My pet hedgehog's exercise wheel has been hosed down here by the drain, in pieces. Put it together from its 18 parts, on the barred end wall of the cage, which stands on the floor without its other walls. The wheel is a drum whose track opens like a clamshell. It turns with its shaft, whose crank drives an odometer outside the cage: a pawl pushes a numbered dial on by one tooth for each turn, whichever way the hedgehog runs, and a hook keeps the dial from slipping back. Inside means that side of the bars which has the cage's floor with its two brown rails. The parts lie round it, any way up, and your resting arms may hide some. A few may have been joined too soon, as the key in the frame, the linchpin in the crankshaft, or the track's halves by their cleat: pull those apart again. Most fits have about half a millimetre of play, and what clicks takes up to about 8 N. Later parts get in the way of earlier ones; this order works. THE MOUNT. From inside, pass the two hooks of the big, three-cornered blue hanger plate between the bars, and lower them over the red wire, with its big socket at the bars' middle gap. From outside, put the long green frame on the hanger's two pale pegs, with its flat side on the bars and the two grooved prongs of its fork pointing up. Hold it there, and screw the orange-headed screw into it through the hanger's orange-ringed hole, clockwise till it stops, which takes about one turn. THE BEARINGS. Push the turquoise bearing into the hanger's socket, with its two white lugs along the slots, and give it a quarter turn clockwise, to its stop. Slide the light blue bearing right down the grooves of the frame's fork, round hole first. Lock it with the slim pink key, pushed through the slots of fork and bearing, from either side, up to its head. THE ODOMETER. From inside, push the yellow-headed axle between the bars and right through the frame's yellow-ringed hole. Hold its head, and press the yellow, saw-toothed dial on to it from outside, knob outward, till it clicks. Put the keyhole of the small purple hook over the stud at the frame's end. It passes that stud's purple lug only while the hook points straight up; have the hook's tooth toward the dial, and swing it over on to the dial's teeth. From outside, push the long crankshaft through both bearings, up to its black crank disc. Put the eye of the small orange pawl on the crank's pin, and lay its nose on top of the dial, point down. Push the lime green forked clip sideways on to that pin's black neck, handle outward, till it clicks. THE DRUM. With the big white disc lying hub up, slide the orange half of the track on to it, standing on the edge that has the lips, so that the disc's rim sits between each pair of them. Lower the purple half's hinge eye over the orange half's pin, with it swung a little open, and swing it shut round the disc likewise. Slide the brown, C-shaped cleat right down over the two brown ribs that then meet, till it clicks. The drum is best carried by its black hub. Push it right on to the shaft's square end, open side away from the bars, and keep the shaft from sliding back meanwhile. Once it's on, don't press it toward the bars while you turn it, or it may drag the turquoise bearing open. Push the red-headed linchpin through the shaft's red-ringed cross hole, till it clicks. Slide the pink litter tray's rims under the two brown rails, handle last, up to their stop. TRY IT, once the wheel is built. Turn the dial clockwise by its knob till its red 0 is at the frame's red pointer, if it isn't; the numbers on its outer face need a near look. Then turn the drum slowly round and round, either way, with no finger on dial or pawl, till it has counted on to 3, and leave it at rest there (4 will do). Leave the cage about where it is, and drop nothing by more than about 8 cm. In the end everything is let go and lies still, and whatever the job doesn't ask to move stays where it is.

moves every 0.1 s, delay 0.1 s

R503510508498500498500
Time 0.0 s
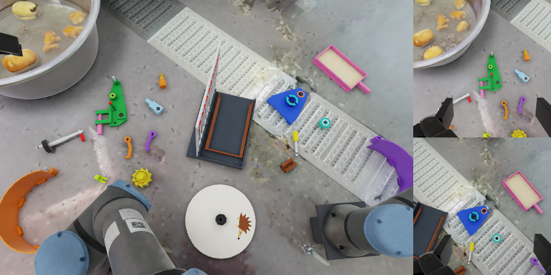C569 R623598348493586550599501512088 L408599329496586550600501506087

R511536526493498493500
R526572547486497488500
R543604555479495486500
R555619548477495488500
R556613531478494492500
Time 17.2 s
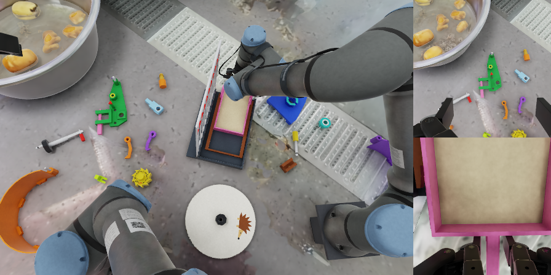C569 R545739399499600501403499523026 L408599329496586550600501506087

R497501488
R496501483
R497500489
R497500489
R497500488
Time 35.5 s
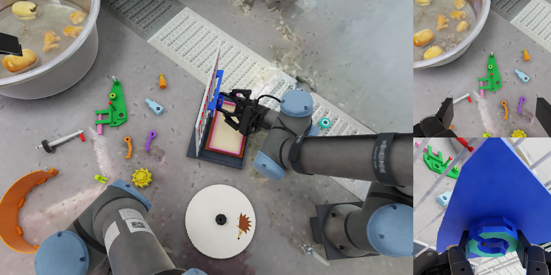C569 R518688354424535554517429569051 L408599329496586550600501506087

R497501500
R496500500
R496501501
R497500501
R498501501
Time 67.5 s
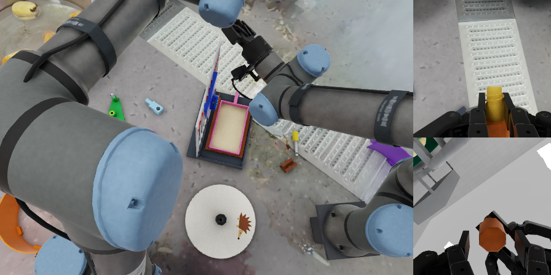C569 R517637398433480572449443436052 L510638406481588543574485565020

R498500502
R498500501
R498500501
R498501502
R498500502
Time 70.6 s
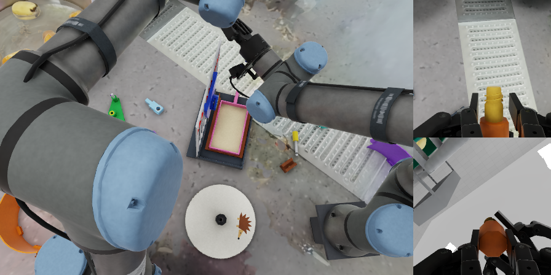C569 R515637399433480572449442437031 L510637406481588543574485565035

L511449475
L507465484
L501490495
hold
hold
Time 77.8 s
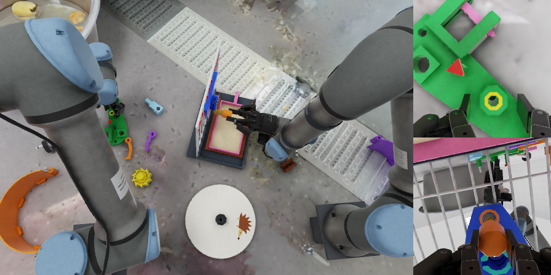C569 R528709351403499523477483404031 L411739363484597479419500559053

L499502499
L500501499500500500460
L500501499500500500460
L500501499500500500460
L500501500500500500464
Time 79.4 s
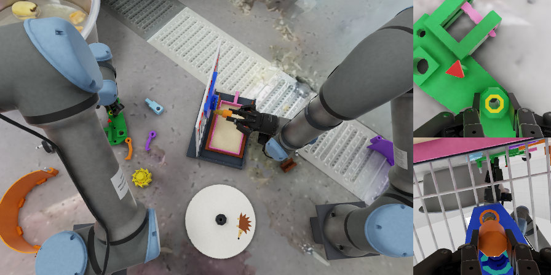C569 R528709351403499523477483404031 L411737363485596479419500559031

L500485500
L500484501
L499489501
L499494501
L499498501
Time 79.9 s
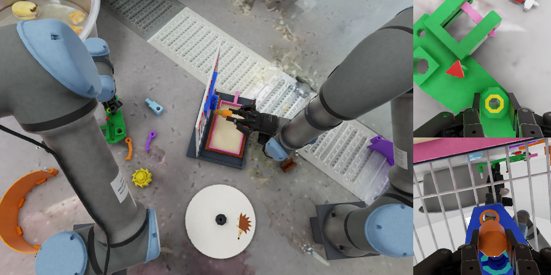C569 R528709351403499523477483404031 L411732363485596479419500559031

L500498501
L500498501
hold
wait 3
L503500498499498499490
L510501491497492494490
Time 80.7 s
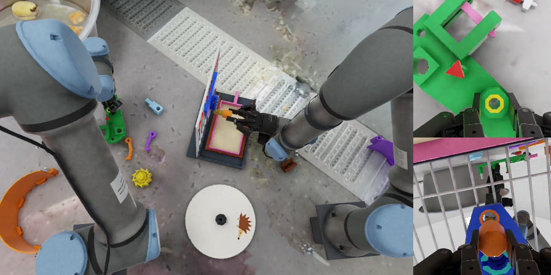C569 R528709351403499523477483404031 L411732363485596479419500558031

L520499481494483488490
L530495473492473482490
L538487469488466479490
L545478469485460477490
L547468473482458477490
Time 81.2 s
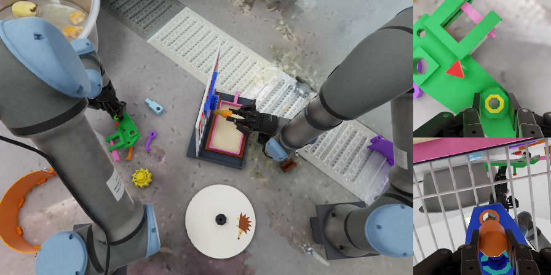C569 R528709351403499523477483404031 L424729351521592466406529520031

L546460480480457478490
L542457487479460480490
L534457494480465483490
L524463500483472487490
L514475502489482491490
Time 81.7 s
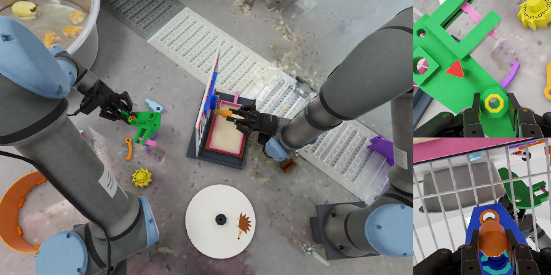C569 R528709351403499523477483404031 L442710345566568468427551455031

L506489502495492496490
L501497501
hold
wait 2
L505500498497498498490
L520500492490494494490
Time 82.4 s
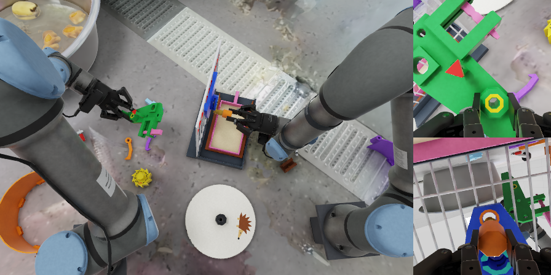C569 R528709351403499523477483404031 L444708346571564470432551447031

L539498484479489489490
L557495476467485484490
L566491474456481482490
L569487476448479482490
L567485482442478483490
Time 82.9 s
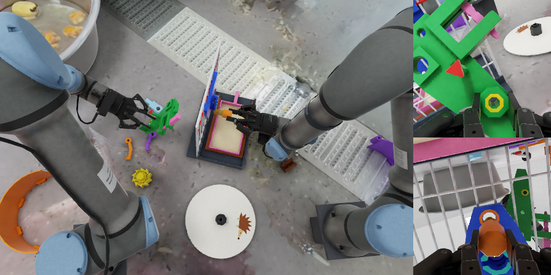C569 R528709351403499523477483404031 L467704337590527466459526413031

L561485489438480485490
L553490496438482488490
L543496501441486491490
L534502503448489494490
L524505503459492496490
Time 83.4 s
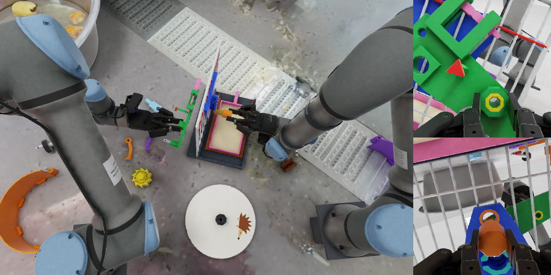C569 R528709351403499523477483404031 L490700335598486488482447417031

L515504502474495498490
L507503500488498499490
L503501499497500499490
hold
hold
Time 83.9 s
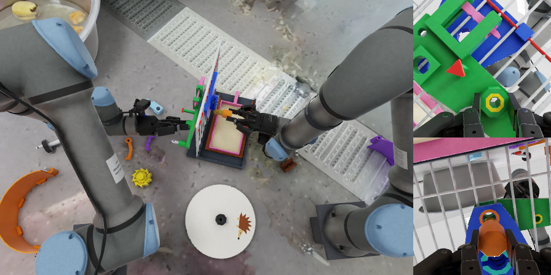C569 R528709351403499523477483404031 L494701336598481496484430430031

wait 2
L502501499
L504500499
L505500499
L505500499
L505500499
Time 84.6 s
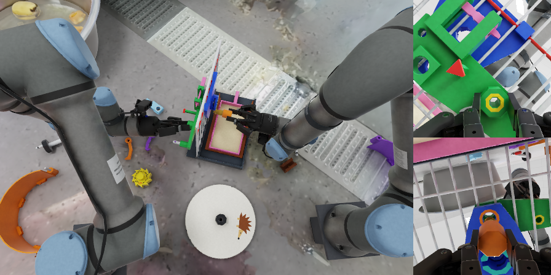C569 R528709351403499523477483404031 L495701335598481496483430431031

L505500499
L504500499
L503500500
L503500500
L503500499
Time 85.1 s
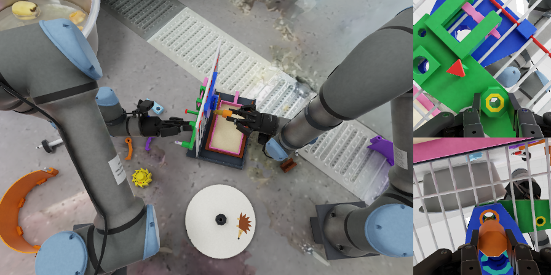C569 R528709351403499523477483404031 L497701335598481496483430431031

L503501499
L503500499
L503500500
L503500500
L503500500
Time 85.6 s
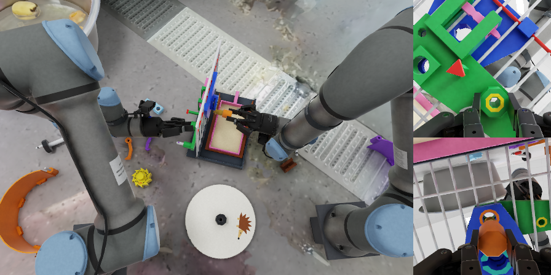C569 R528709351403499523477483404031 L498701335598481496483430431031

L503500500
L502500500
L502500500
L503500499
L502500499
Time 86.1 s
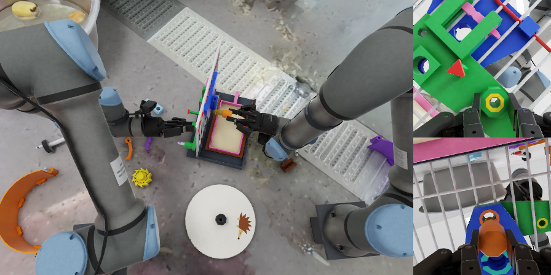C569 R528709351403499523477483404031 L499701335598481496484430431031

hold
hold
hold
L501500500
L502500499
L502500499
L502500499
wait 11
L502500499
L503500499
L503500499
L503500499
L503500499
L503500499
L502500499
L502500499
hold
hold
hold
hold
hold
hold
hold
R498500501500499499490
R496499502
R495498503
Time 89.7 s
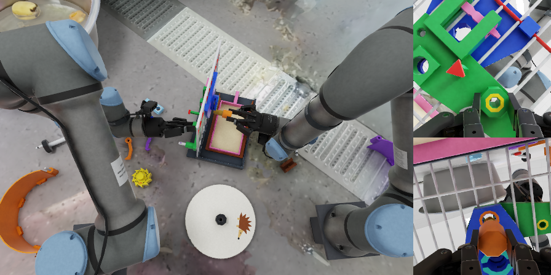C569 R528710351403500522478482404031 L500701335598481496484430430031

R495497503501499500490
R496498502
R496498501
R497499501
R496498502
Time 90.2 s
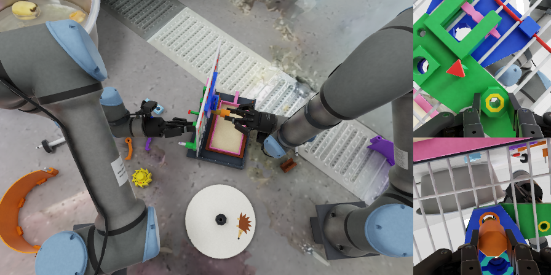C569 R526709351402500521479483404031 L500701335598481496484430430031

R496499502
R496499502
R496499502
R496499502
R496499501
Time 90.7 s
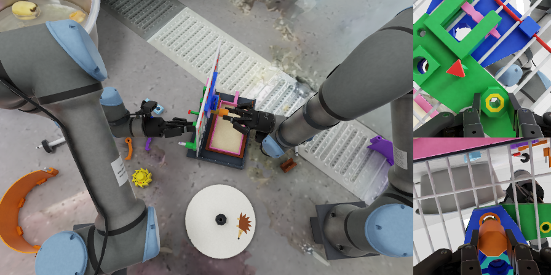C569 R525709352402500521479483404031 L500701335598481496484430430031

R496499501
R495499502
R495499502
R494499502
R496500501
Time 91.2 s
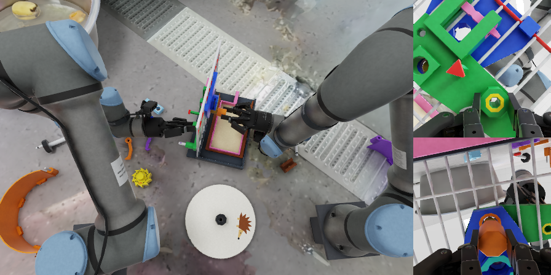C569 R523709352402500522479483404031 L500701335598481496484430430031

R496500501
R496500501
R495499501
R496500501
R497500501
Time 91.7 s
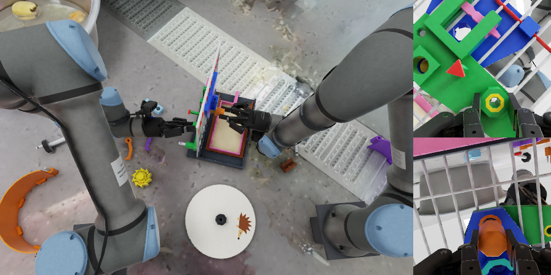C569 R521709353402500522479483404031 L500701335598481496484430430031

R497500501
R497500501
R497500501
R498500501
R498500501
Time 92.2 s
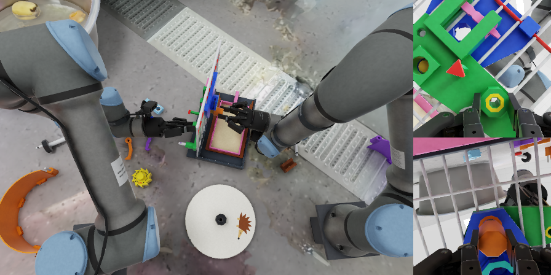C569 R520709353402500521479483404031 L500701335598481496484430430031

R498500501
R497500501
R497500501
R497499501
R498500500
R498500500
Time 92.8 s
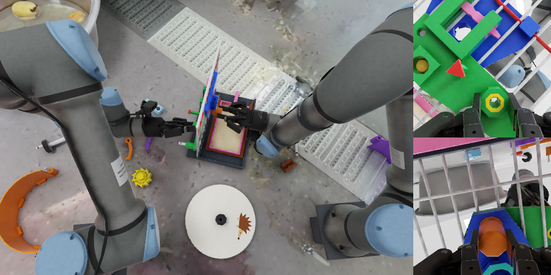C569 R519709353402500522479483404031 L500701335598481496484430430031

R497499500
R497500500
R498500500
hold
hold
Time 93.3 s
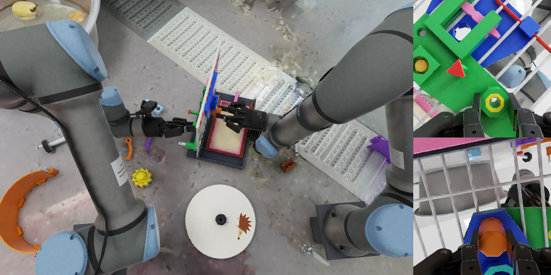C569 R518709353402500522479483404031 L500701335598481496484430430031

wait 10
R499500500493500502490
R499500500485500504490
R499500500479500505490
R500500500479500505490
R500500500479500505490
R500499500478500506490
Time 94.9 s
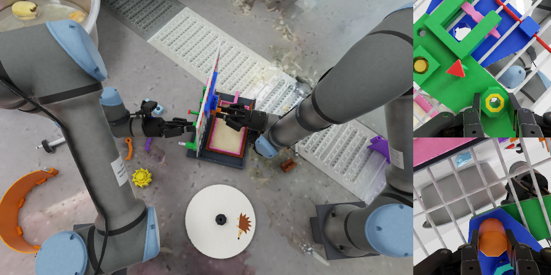C569 R518709353402500522481457412031 L500701335598481496484430430031

R500500500478500505490
R500500500478500505490
R500500500478500505490
R500499501478501506490
R500499501478501505490
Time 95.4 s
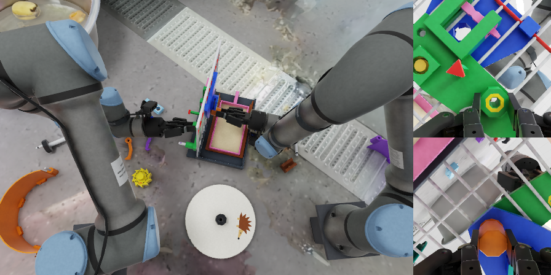C569 R518709353402500522485428432031 L500701335598481496484430430031

R500499501478501505490
R500499501478500505490
R500499501478500506490
R500499501479500505490
R500499501479500505490
